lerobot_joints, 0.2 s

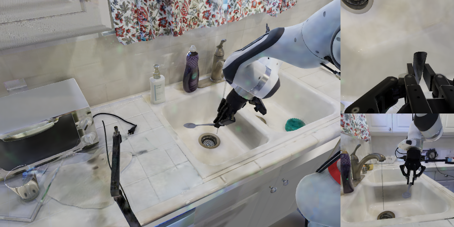R joints -8 6 23 -137 41 144 -109, 481 204 264, 0 44 -90, -100 -2 0, 20. Camera -280 407 957, 77 -1 -64, -1 -100 0
{"j1.pos": -7.6, "j2.pos": 6.5, "j3.pos": 23.4, "j4.pos": -136.9, "j5.pos": 41.1, "j6.pos": 143.9, "j7.pos": -109.3, "grip.pos": 23}

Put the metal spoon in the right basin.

{"j1.pos": -10.0, "j2.pos": 5.2, "j3.pos": 20.8, "j4.pos": -137.2, "j5.pos": 39.0, "j6.pos": 141.8, "j7.pos": -110.2, "grip.pos": 0}
